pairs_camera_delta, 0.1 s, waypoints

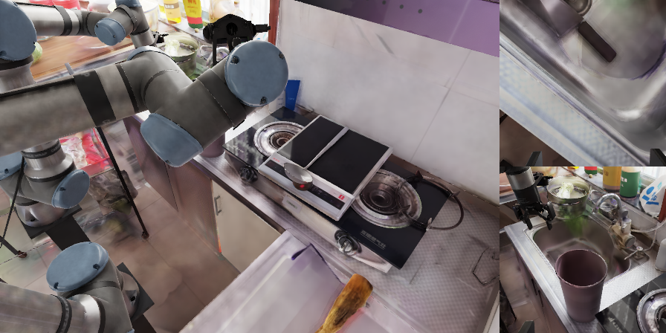R -55 -176 645, -21 -21 95, 97 -15 18, 88. L -354 -333 1193, 15 67 73, 99 -7 -13, 79. Camera 814, 0 -70 -71

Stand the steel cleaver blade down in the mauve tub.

R: position x=+2 y=-4 z=-1 rotation rx=+2.2 ry=-1.0 rz=-1.8 | L: position x=+40 y=+20 z=+106 rotation rx=-1.0 ry=-15.5 rz=-9.8 grip=-9
